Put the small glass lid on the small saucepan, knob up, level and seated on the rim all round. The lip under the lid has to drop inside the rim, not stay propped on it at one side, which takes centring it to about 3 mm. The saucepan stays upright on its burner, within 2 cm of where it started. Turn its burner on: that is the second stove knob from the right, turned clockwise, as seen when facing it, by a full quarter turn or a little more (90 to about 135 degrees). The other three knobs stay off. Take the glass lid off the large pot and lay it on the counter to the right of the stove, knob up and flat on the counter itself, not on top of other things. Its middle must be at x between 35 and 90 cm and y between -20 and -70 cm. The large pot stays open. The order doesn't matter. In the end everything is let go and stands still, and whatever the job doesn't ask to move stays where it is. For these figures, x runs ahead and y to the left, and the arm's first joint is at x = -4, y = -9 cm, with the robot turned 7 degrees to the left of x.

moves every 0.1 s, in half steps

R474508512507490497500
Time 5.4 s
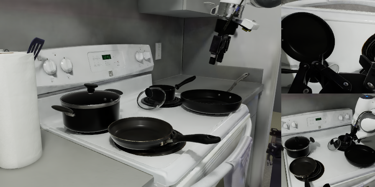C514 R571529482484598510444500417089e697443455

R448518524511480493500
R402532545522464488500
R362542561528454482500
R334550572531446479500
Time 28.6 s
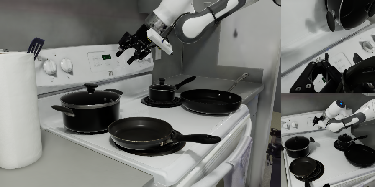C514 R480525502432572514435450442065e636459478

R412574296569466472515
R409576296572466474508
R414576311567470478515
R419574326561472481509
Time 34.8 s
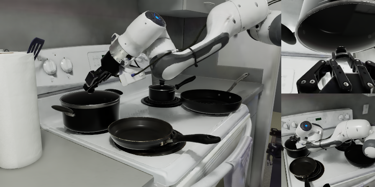C514 R451546465434567533455500411034e611493459

R506446499
R504430500
R509420501
R513410501
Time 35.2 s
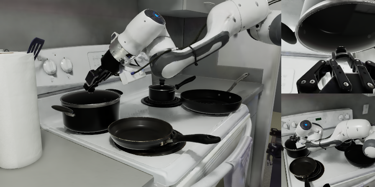C514 R452545465434568533455500411034e611492459

R528410503
R545416507
R544428508
R539436505
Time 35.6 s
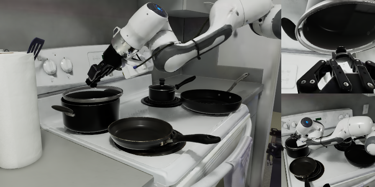C514 R454541465435569533455500411034e613488459

R528442503
R521444501
R516444501503500507490
R512442500503500507490
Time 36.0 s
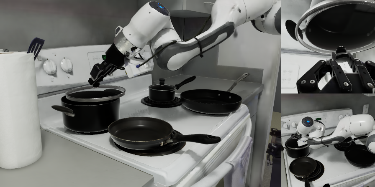C514 R456541465436569532455500411034e614485459

R511444502503502507490
R509452505
R507468504
R502486504
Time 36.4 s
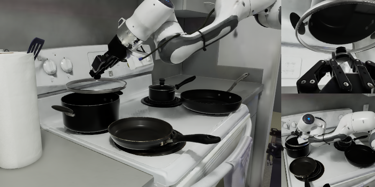C514 R458534465434567533455500411034e617481459

hold
R497510501
R494510499
R494504499
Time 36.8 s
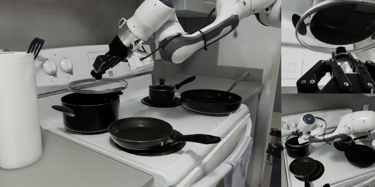C514 R459534466434567534454500411034e617480459

R491500499
R491498499
R491498499
R491498499
R491498499
R491498499
R493500500
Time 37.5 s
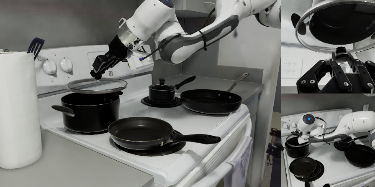C514 R458534465434567534454500411034e617480459

R493500500
hold
hold
hold
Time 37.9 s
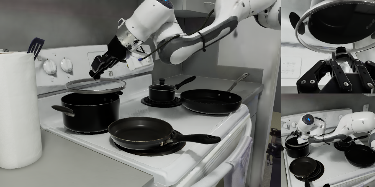C514 R457534465434567534455500411034e616481459

hold
hold
R503500502
R526498523
R545496544498504499490
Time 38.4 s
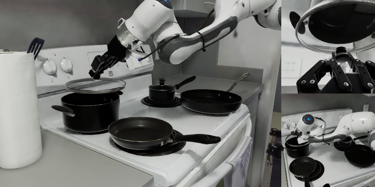C514 R457534466434566534454500411034e617480460

R578492576498506499490
R611488599498508499490
R636486612498510496490
R651486614496510495490
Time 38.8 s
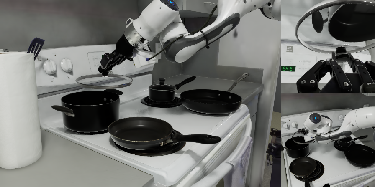C514 R465532481435565539450501413034e622472463

R658490609494512494490
R660492603493512496490
R662498602493514496490
R661502604492516498490
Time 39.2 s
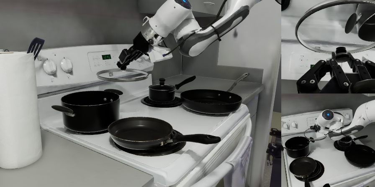C514 R481530501439565544443502418034e633461467

R658504609494520499490
R655506614494522499490
R650506616494524499490
R645508615493526500490
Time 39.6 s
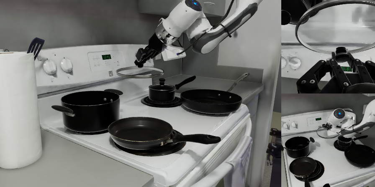C514 R500531523446565553432503427034e642454471

R639506614493526500490
R636506614493524500490
R633504612493522500490
R631502611494520501490
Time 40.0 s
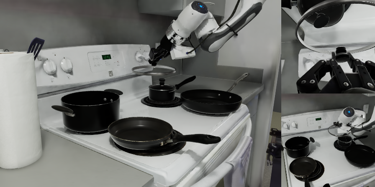C514 R516532545454566560422503437034e649450475

R629500610493520503490
R628498609493518503490
R626498608493518503490
R623498609496516502490
